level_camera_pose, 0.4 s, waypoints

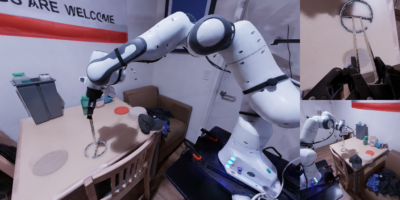R -317 352 524, -27 96 -10, 34 0 -94, 40. Camera 620, 2 42 91, 100 -6 0
R421588381473596490534500406040

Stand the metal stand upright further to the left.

R421588382474596490535500406080
